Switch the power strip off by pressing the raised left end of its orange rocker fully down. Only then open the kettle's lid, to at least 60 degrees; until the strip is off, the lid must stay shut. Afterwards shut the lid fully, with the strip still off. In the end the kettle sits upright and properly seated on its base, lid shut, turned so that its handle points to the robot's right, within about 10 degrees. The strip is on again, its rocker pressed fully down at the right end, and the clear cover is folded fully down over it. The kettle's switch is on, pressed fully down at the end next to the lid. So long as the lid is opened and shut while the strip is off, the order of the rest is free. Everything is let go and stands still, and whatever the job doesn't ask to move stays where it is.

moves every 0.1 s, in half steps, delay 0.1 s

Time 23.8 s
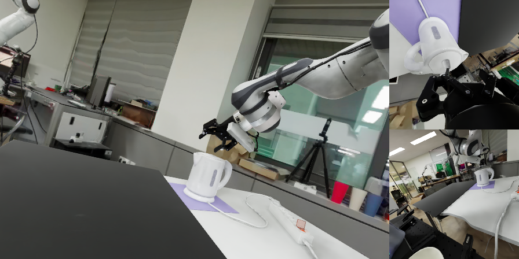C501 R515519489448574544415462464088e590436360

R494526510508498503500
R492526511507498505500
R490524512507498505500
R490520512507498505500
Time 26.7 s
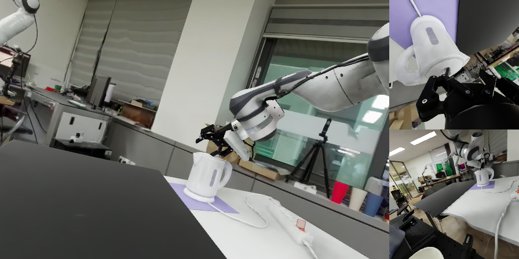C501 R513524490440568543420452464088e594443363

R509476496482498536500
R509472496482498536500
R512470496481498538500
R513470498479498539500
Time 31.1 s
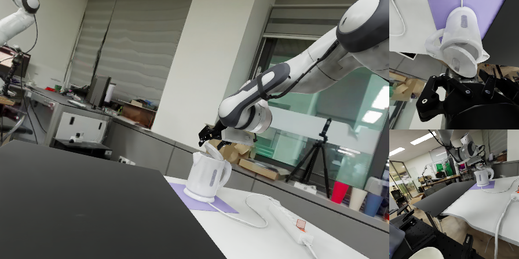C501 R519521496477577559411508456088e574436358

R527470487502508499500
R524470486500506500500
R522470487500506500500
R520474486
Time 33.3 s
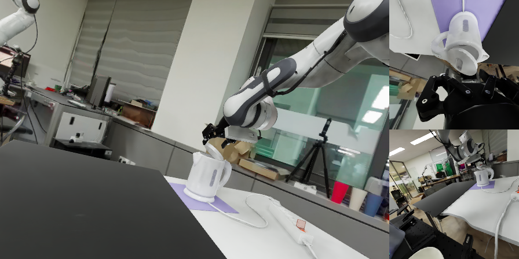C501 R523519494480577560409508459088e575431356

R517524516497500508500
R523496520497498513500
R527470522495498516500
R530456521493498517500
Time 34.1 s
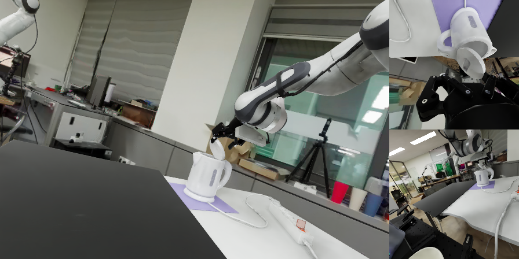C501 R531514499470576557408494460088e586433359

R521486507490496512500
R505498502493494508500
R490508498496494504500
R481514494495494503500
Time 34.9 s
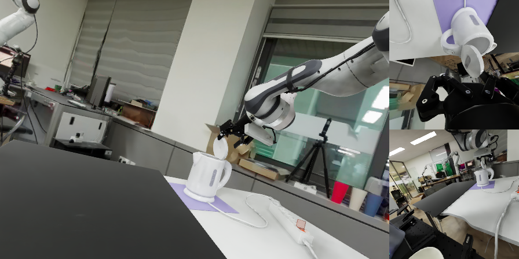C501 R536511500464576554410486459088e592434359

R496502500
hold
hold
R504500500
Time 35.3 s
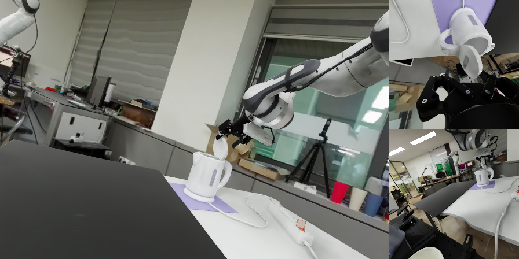C501 R535512500463577553410486458088e591434360

R504500500
hold
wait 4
R480492487
R462486477
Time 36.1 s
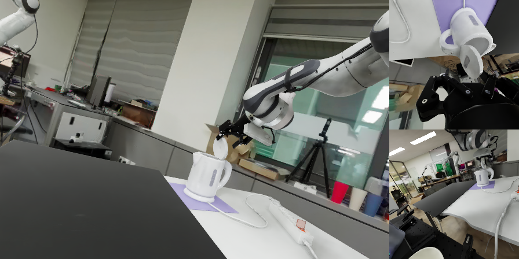C501 R535512500464577553410486458088e591434360

R444478468499502503500
R437472460
R440476456498506505500
R443484453496506509500
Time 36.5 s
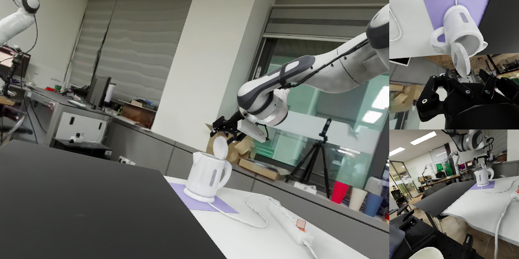C501 R526510498462576552411485457088e588434359

R449500452495506512500
R452512453492506515500
R455526455491506518500
R454534458492506520500
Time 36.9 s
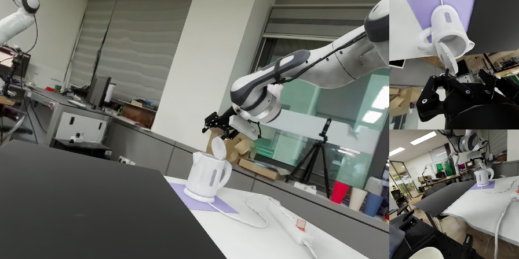C501 R516511493458576550412479458088e585432358

R460542464492506520500
R468546471492506520500
R479542479494504519500
R487536487495504516500
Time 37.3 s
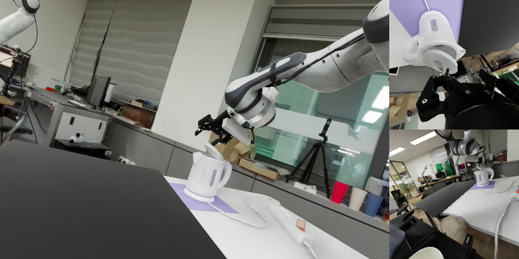C501 R510516489453575547413472459088e585434359

R493528490498504514500
R494520492499504512500
R495516494501502511500
R495510494500502509500
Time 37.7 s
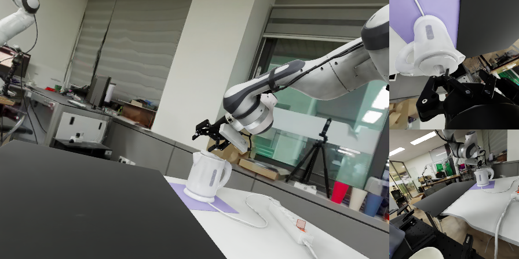C501 R509522488451574545414466462088e586437361

R496508496502500508500
R496510496502500508500
R496510497502500508500
R496506497502500508500
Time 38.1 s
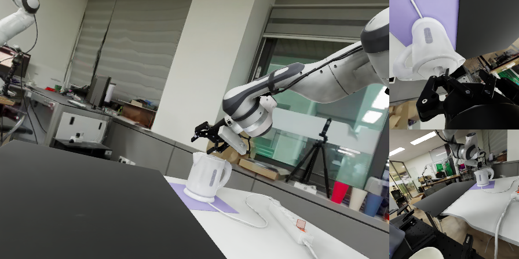C501 R508523488450574545415465462088e587438361

R498506496501500506500
R498508496503500505500
R498508496
R498508496
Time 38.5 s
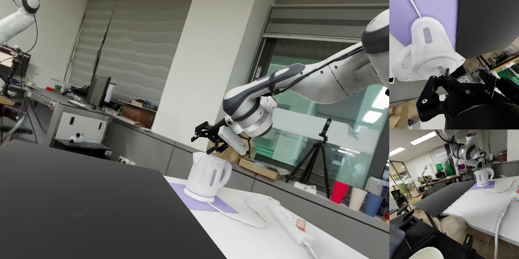C501 R508523488449573545415464462088e587439361

R500508496
R501508493
R501510493
R501510493
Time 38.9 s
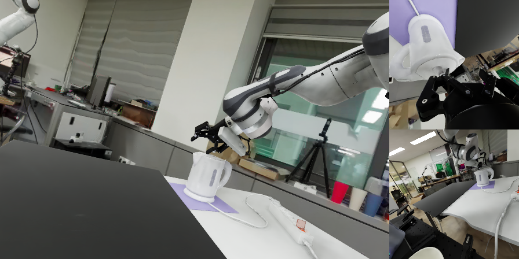C501 R508523488447571546416463461088e588440362

R501510493
R503510492
R503510492
R501510493
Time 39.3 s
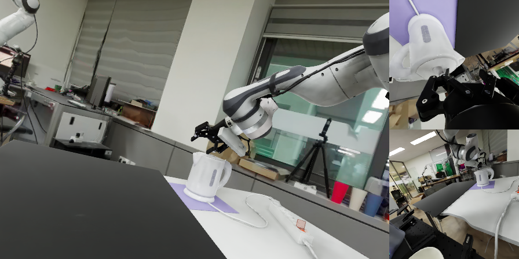C501 R508523488447571547416463461088e589440362

R506486495
R510462497
R529444495
R545428491498498496500
R571434480500498491500
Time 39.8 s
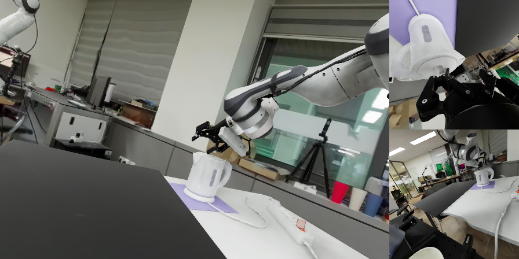C501 R509522488447571547416462462088e590439362

R587448468501496488500
R595464457502496486500
R598476454501498484500
R598482454501500484500
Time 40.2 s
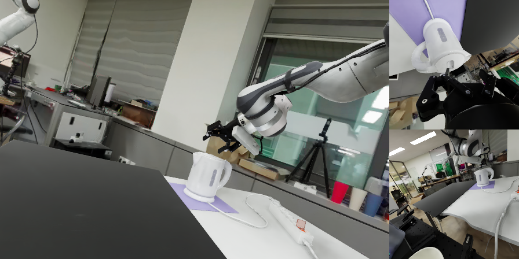C501 R521519487448572547415465461088e597433359

R594482455501502484500
R593484458496504484500
R594486460494506483500
R593488462492506484500
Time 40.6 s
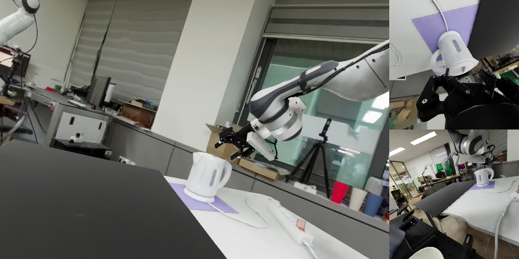C501 R534521482453575546413469462088e603428355

R598494464488508481500
R600500463484510481500
R599500466481510480500
R598500467479514481500
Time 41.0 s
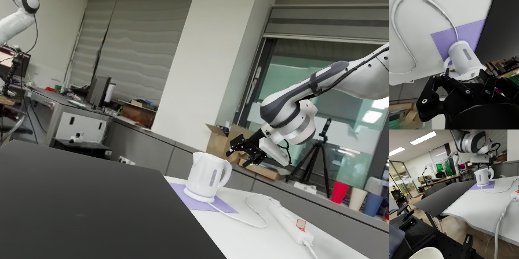C501 R548526477459581543410472466088e606424353

R597498470479516481500
R595496471479516481500
R595496471479516481500
R594498473479518481500
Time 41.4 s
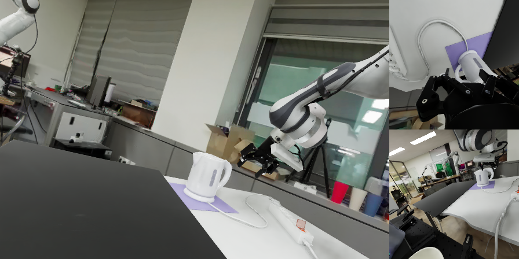C501 R561532473466587536407475473088e607422351

R592498474479518479500
R593498476479518479500
R594496478479516479500
R594494482480516479500
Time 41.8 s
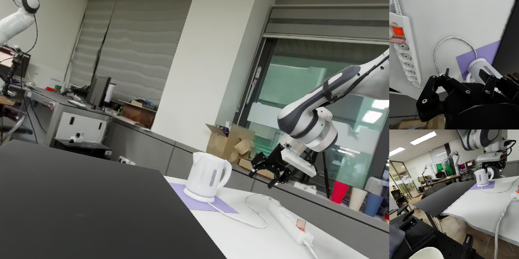C501 R574538468474592528404479481088e607421350

R596494486480518479500
R595494488481518480500
R593494489481518480500
R594494491481518480500
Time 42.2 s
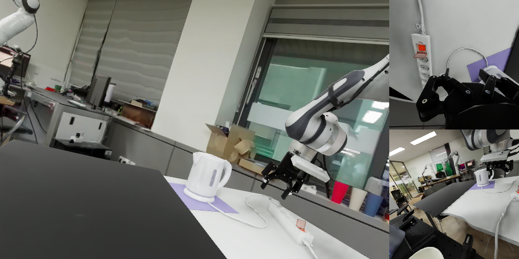C501 R588543463482597519402484488088e607421350

R596498495481518480500
R589498498483516479500
R566494507487514484500
R557494512490512485500
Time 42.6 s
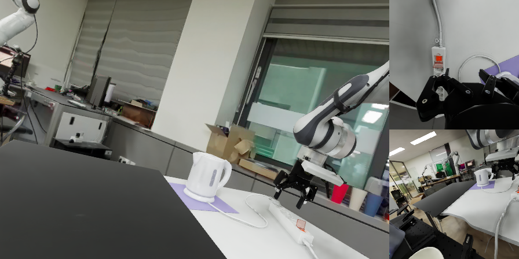C501 R602547458490599509401491495088e608422351

R550492515491512487500
R548490516491512487500
R545486518493512486500
R541484520494510487500
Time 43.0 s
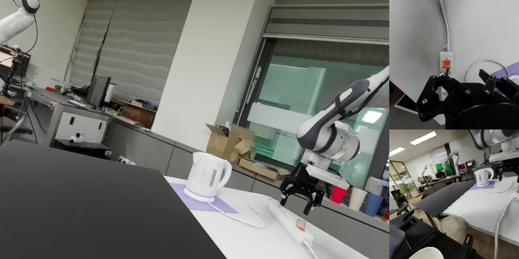C501 R607550456493600505400493497088e609424352

R535482521496510487500
R530480521496510488500
R529480521496510488500
R528478520496510488500
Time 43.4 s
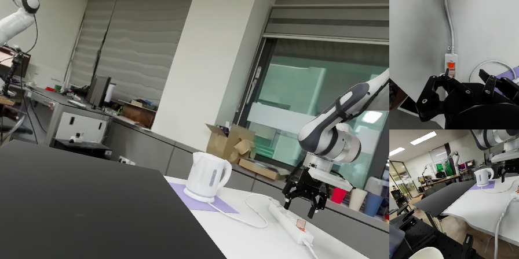C501 R611552455495600502400495499088e609425353

R530478521496508488500
R524476521499508489500
R519474524499508489500
R514472524500508491500
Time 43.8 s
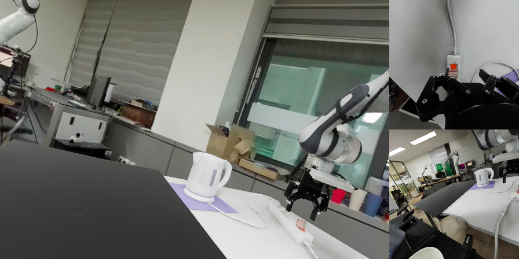C501 R613553455496600500400496500088e609426353

R513470525500506491500
R514470524500506491500
R514470524500506491500
R511474521501506493500
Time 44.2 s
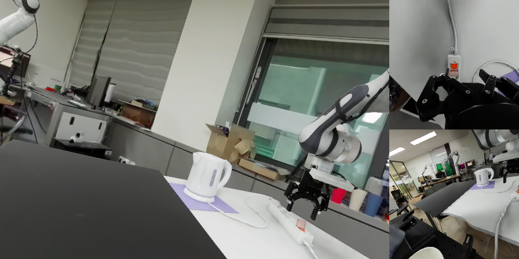C501 R614551456498600500400498501088e609426353

R505484515502504495500
R503494505
hold
R503502496
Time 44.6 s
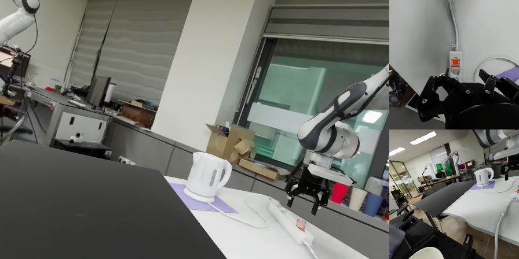C501 R615549458500600501400500503088e608426354

R503502496
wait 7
R486514494500500513500
R472526489500500527500
R466540490501500533500
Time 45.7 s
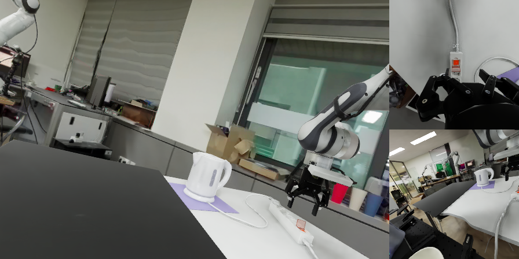C501 R615550458499600500400499504088e608427354

R470548493504498534500
R479536499504498525500
R484534504504498518500
R487530509505498511500
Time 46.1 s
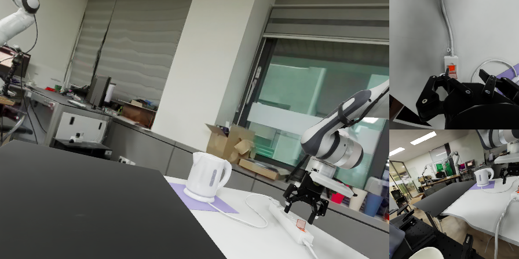C501 R612556455487599499401487504088e613430354

R486526512506498508500
R487524513505498506500
R489522514505498506500
R492518515505498506500
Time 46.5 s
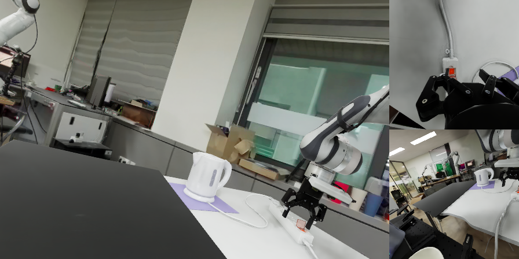C501 R611560454485599499401485504088e614432355

R495518516505498506500
R495518516505498506500
R496518518506498504500
R496514518506498504500
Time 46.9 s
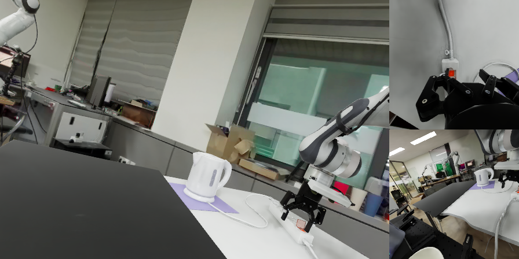C501 R611562454485599499401485504088e614433356

R496514518506498504500
R496514518504498504500
R495514516504498504500
R496514513504498504500
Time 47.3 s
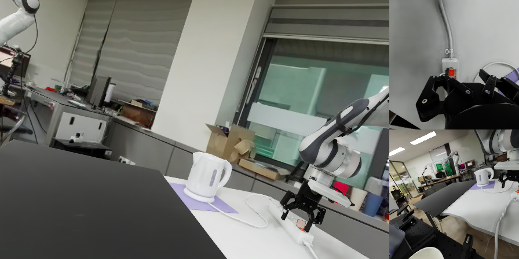C501 R611562455485599499401485504088e614433356

R496514513504498504500
R496514511
R495514507
R496510502
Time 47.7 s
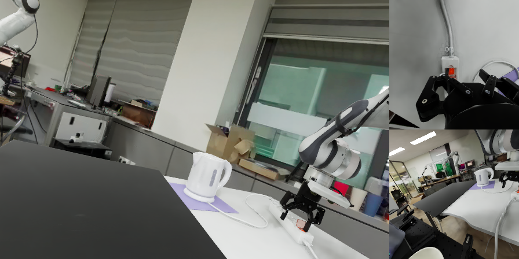C501 R610564456483599501401483503089e614434356

R496506500
R497506499
R497506499
R497506499
R497506499
R497506499
R497506499
R497506499
R497506499
R497506499
R497492499499500498500
R496476497499500494500
R496462497498500492500
R496448497499500489500
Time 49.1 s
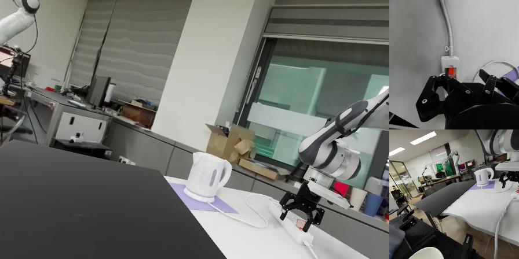C501 R610563457483599501401483503088e614434356

R500434496499500485500
R505422493498502483500
R510428506496504479500
R512438514496504478500
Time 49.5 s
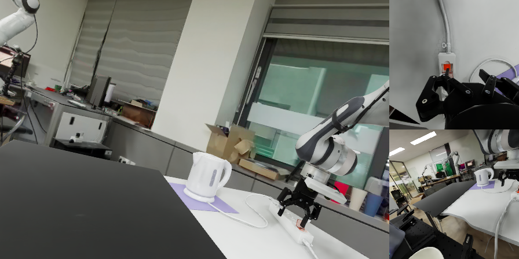C501 R608560459486599503401486501088e612433357

R512452528494504479500
R512462538494506479500
R514468533496506482500
R514482533496506484500
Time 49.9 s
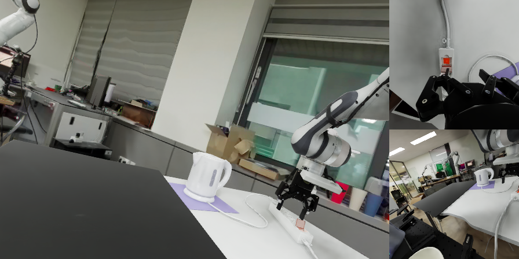C501 R607555464493600502400493500088e607434358

R517492530496506484500
R519494524497506486500
R518498513496506488500
R516498505496506488500
